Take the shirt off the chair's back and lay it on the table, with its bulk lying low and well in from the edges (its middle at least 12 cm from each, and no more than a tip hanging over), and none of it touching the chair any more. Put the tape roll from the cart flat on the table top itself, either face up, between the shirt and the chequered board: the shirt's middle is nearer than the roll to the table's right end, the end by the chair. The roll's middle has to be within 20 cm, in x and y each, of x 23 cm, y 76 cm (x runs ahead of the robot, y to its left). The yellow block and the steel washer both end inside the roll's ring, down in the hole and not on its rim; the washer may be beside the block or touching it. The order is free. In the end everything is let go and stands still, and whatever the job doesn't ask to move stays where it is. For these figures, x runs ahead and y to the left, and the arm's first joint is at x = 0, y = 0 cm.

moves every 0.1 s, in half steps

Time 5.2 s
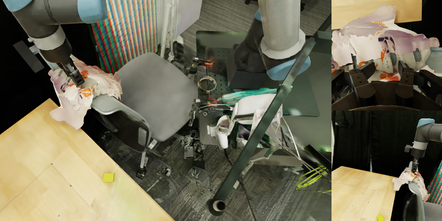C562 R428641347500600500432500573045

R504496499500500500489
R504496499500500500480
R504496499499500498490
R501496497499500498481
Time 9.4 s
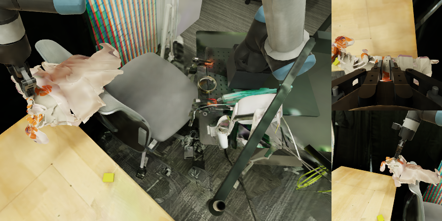C562 R413615318480596482432499573012

R485472454492500507490
R489478466493500505490
R499506496
R499506498
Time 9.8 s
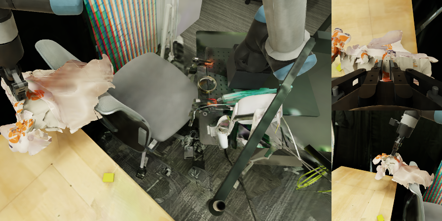C562 R412612314477595479432500573012

R499506498
R499506498
R499504498
hold
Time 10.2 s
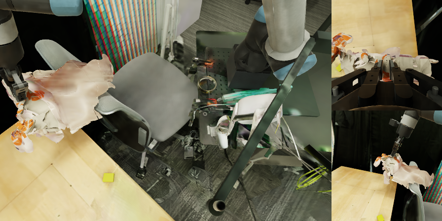C562 R412612314477595479432500573012

hold
hold
hold
hold
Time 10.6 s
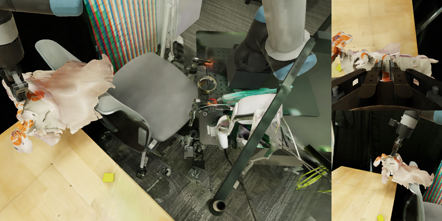C562 R412612313478595479432500573012

hold
hold
R487506488
R456526457496502506490
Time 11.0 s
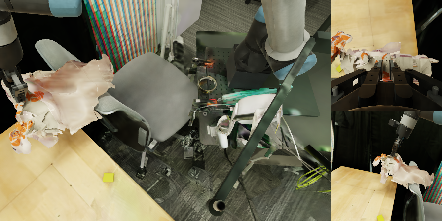C562 R410613312477595479432500573012

R416556412492502512490
R389588369487502518490
R380612336486502520490
R391632319484504521490
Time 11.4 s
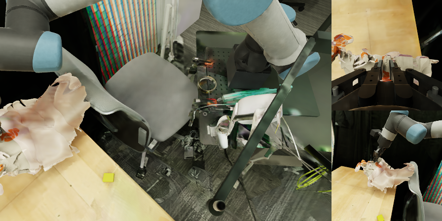C562 R391629288467590472433498574012

R413640319482504520490
R441636336482502515490
R468614369483500513490
R485576416490500508490
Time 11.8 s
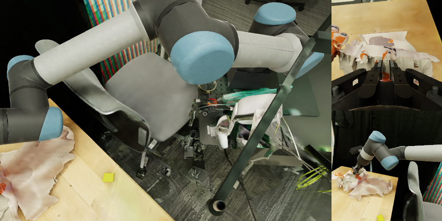C562 R381652260458583463434500575012

R495534463495500504490
R501512491
hold
hold
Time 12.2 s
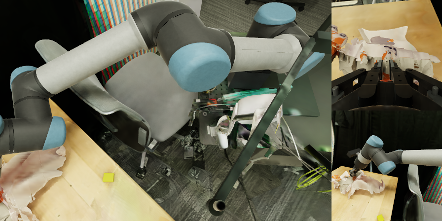C562 R380654257457582462434500575012

hold
R501502502502500499540
R501502502500500500540
R501502502500500500540
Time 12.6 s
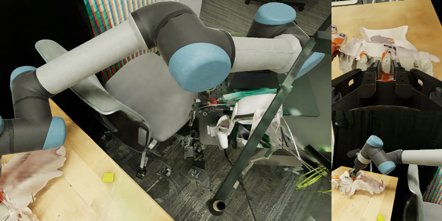C562 R381655257457582462434500575029

R500502500500500500528
R501488504500502500516
R505482509
R511476511
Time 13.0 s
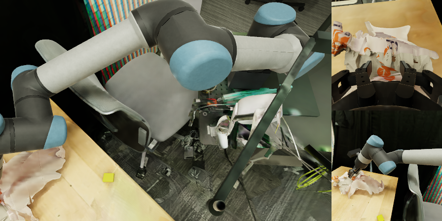C562 R381654258457582462435500576051

R511472511
R511468511
R511468513
R505476509
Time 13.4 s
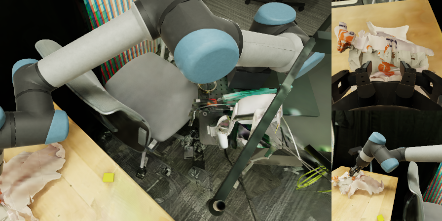C562 R384650260457582463435501576051

R501484504
R498492501
R498494501
R498494501
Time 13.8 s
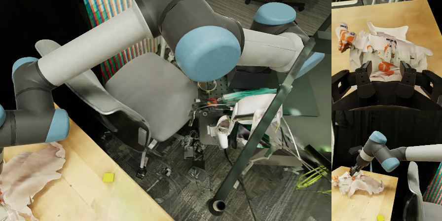C562 R384649260457582463435500576051

R498494501
R498496501
R498496501
hold
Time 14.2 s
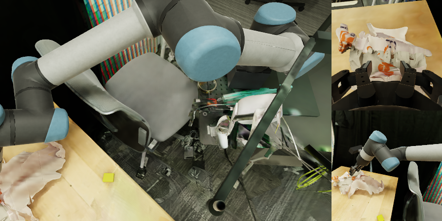C562 R384649260457582462435500576051

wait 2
R503500501500502496500
R510502503500508487500
R520504503499516475500
R532506505497526463500
